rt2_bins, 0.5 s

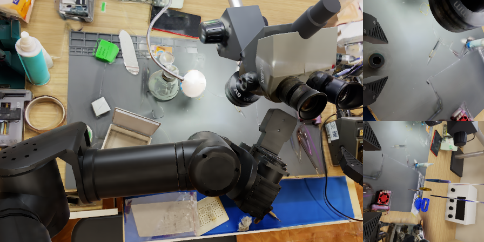R 262 -342 175, 78 21 -59, 26 -97 -1, 100. L 271 -111 63, 37 -21 -91, -49 -87 0, 57. Camera 155 207 719, 26 -27 -93, -7 -96 26

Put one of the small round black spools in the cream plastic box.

0 128 128 128 128 128 128 18 128 127 129 128 128 128 124
